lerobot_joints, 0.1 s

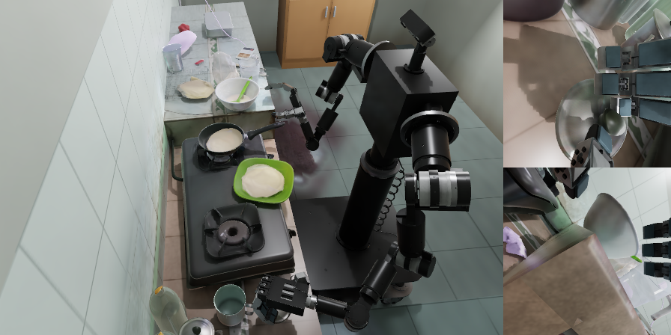R joints 94 -67 -127 -42 81 -128 -8, 335 -473 231, 93 -1 -37, -10 96 -28, 114, tips -112 -40 144, -161 -173 131, -136 -195 131, -109 -214 123. L joints -70 -77 -155 82 -111 -68 -63, 467 501 87, 7 15 -99, 96 25 10, 6, tips -113 73 125, -101 102 119, -61 98 113, -40 117 106. Camera 599 1029 1310, -7 -70 -71, -99 10 0
{"right_j1.pos": 93.9, "right_j2.pos": -67.3, "right_j3.pos": -127.3, "right_j4.pos": -41.6, "right_j5.pos": 80.8, "right_j6.pos": -128.1, "right_j7.pos": -8.4, "right_grip.pos": 100, "right_thumb_x.pos": -111.8, "right_thumb_y.pos": -40.2, "right_thumb_z.pos": 144.2, "right_index_x.pos": -161.2, "right_index_y.pos": -173.4, "right_index_z.pos": 130.8, "right_middle_x.pos": -136.0, "right_middle_y.pos": -195.3, "right_middle_z.pos": 130.5, "right_ring_x.pos": -109.4, "right_ring_y.pos": -214.3, "right_ring_z.pos": 122.8, "left_j1.pos": -69.6, "left_j2.pos": -77.3, "left_j3.pos": -155.0, "left_j4.pos": 82.3, "left_j5.pos": -110.5, "left_j6.pos": -68.4, "left_j7.pos": -63.1, "left_grip.pos": 5, "left_thumb_x.pos": -112.9, "left_thumb_y.pos": 72.8, "left_thumb_z.pos": 124.5, "left_index_x.pos": -101.0, "left_index_y.pos": 101.6, "left_index_z.pos": 119.0, "left_middle_x.pos": -60.5, "left_middle_y.pos": 97.8, "left_middle_z.pos": 113.2, "left_ring_x.pos": -39.6, "left_ring_y.pos": 117.2, "left_ring_z.pos": 106.3}

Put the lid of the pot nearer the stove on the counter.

{"right_j1.pos": 93.9, "right_j2.pos": -67.3, "right_j3.pos": -127.3, "right_j4.pos": -41.6, "right_j5.pos": 80.8, "right_j6.pos": -128.1, "right_j7.pos": -8.4, "right_grip.pos": 100, "right_thumb_x.pos": -111.8, "right_thumb_y.pos": -40.2, "right_thumb_z.pos": 144.2, "right_index_x.pos": -161.0, "right_index_y.pos": -173.2, "right_index_z.pos": 130.9, "right_middle_x.pos": -135.8, "right_middle_y.pos": -195.0, "right_middle_z.pos": 130.7, "right_ring_x.pos": -109.0, "right_ring_y.pos": -213.9, "right_ring_z.pos": 123.0, "left_j1.pos": -68.8, "left_j2.pos": -78.6, "left_j3.pos": -154.5, "left_j4.pos": 75.5, "left_j5.pos": -113.3, "left_j6.pos": -71.4, "left_j7.pos": -55.8, "left_grip.pos": 4, "left_thumb_x.pos": -113.3, "left_thumb_y.pos": 72.7, "left_thumb_z.pos": 124.6, "left_index_x.pos": -101.3, "left_index_y.pos": 102.0, "left_index_z.pos": 119.1, "left_middle_x.pos": -60.4, "left_middle_y.pos": 97.6, "left_middle_z.pos": 113.2, "left_ring_x.pos": -39.6, "left_ring_y.pos": 117.2, "left_ring_z.pos": 106.3}
